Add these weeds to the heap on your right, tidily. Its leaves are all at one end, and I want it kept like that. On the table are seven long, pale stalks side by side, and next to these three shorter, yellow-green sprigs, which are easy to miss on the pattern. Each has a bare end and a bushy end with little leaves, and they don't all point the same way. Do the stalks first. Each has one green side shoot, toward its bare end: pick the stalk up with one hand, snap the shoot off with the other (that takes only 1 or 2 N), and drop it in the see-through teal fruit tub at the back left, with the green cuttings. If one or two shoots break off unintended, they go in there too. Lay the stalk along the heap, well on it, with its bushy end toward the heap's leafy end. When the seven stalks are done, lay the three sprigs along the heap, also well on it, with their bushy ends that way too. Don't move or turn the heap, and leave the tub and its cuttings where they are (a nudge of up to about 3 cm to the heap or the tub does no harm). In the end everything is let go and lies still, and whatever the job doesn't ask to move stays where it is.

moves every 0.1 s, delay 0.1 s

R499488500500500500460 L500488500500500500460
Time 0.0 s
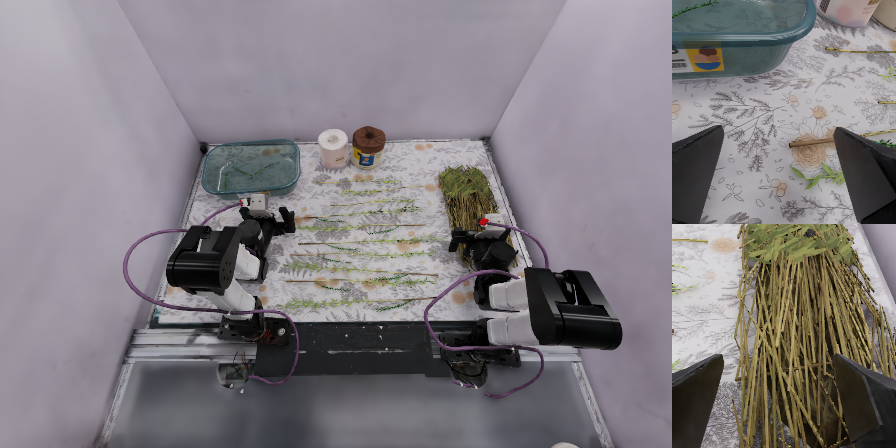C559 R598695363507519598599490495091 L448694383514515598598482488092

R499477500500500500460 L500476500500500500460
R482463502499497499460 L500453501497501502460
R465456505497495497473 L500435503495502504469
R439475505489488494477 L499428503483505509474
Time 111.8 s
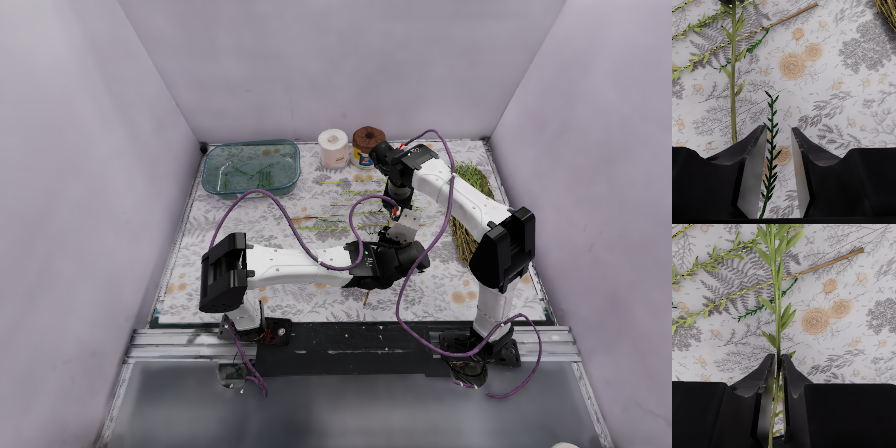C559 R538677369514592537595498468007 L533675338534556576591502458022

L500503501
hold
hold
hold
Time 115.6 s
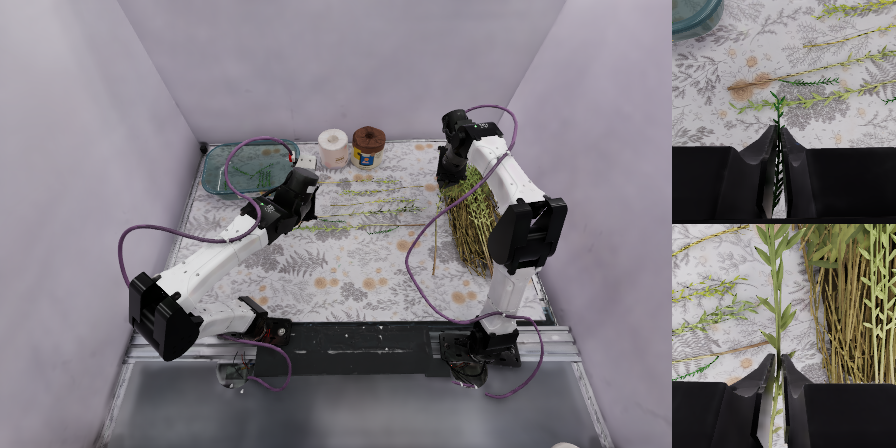C559 R580676393510591540598498480006 L473666370508563578599502489005

R559513517499478501495 L457500569501502499496
R546525511498481502495 L457493573504501498496
R536534511499483502495 L457485576506501497496
R520542510500486502495 L455484577507500498496
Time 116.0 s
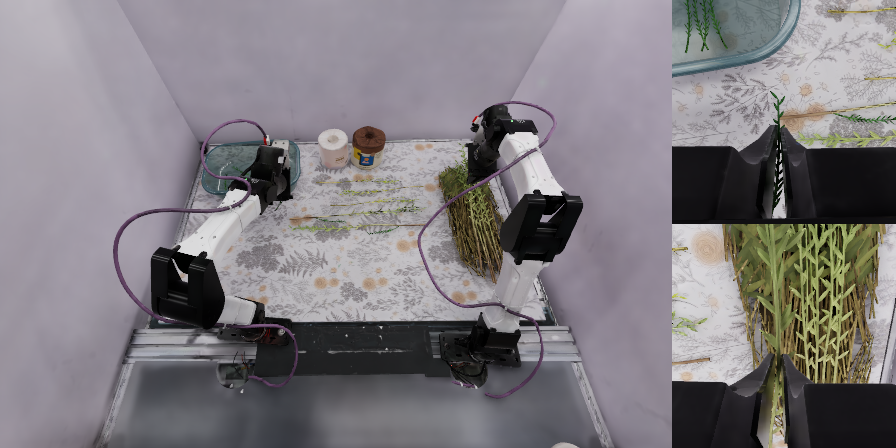C559 R601679397505592539600498492006 L453673389501568573600502496005

R509547507500489503495 L453486578507500498496
R499545506500491503495 L452488577506500499496
R496541506501494503495 L450490576506500499496
R495532506502495503495 L452500572506500500496
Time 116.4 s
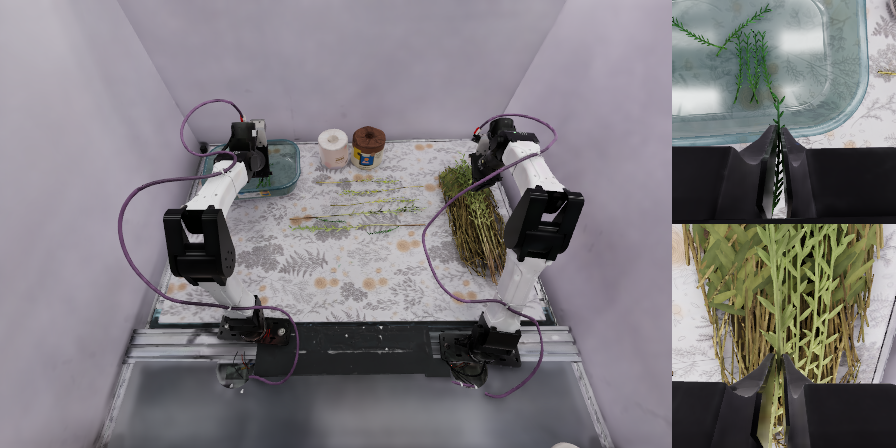C559 R607690398502592538600498499006 L436674411497568573600501503005

R495526505502496503495 L454511567505500500496
R495518505502497502495 L468530550503500500496
R494514503501497502495 L480540539504501500496
R494512501500497503495 L493539525505502500496
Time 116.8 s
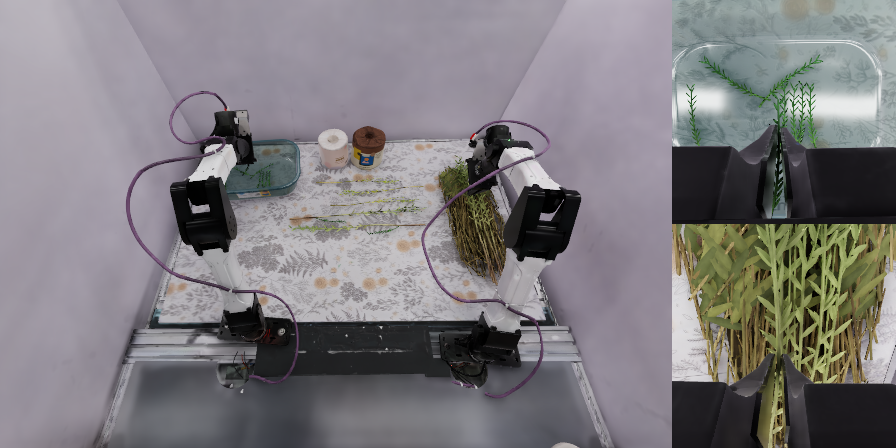C559 R606695399502592540600498501006 L420684427493569572600501508005

R495511499499497503495 L500534519507503500496
R496511498498497503495 L502527514507502500496
R495511497498497503495 L501521513507502500496
R495511497498498502495 L501509513507502500496
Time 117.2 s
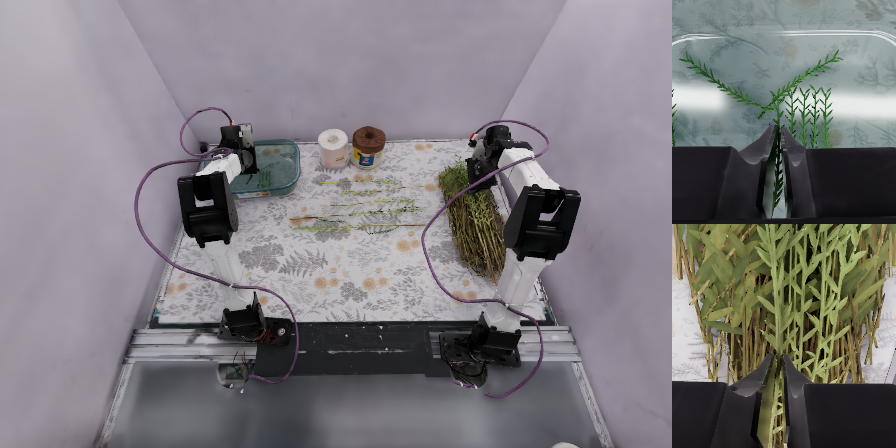C559 R606696400501591541600498501006 L419697429494569572600501508005

R496508497 L501499513506502500496
R498504499 L501494512506502500496
L502494510505502500496
L502495509504502500496
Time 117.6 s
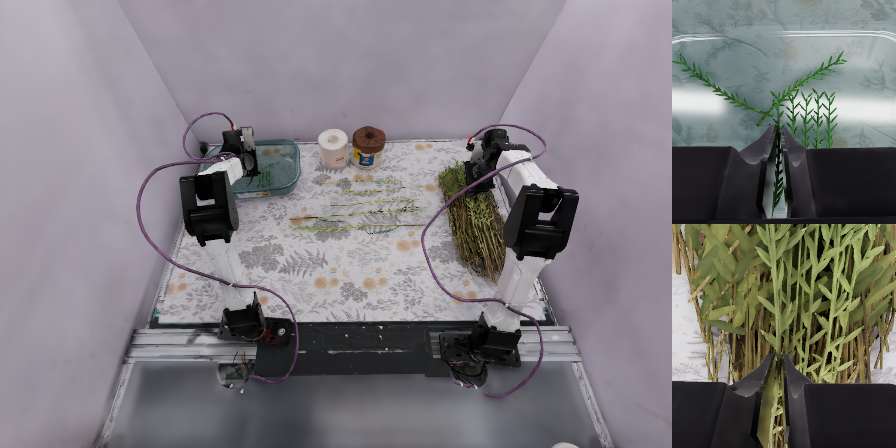C559 R605698399499592539600500503006 L419699431493568573600501508005

L502496508503502499496
L502497507503502499496
L501498505
L500496505
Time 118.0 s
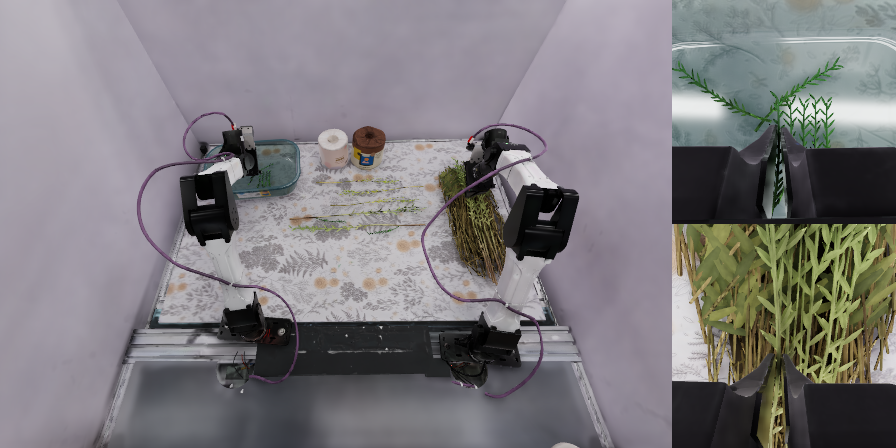C559 R605698399499592540600500503006 L419699432495566575600501506005

L500496503
L499497502
L499497501
L499498501
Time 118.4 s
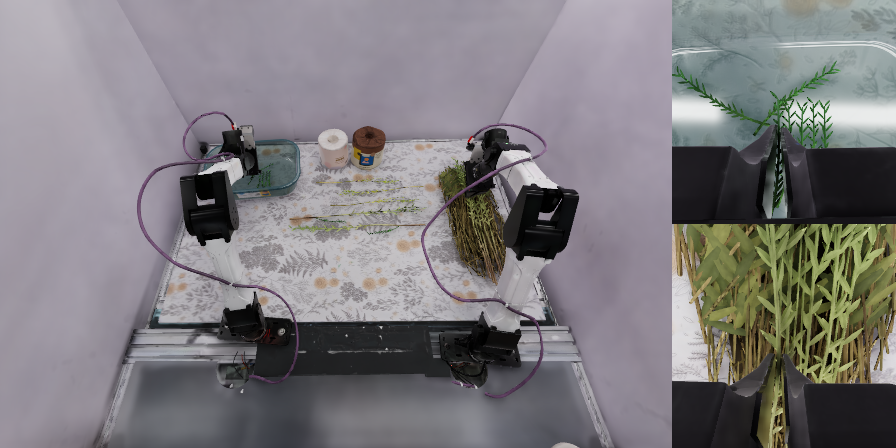C559 R605698399499592540600500503006 L420699433496565576600500506005

L499498501
L499498501
L500498501
L500498501
L500498501
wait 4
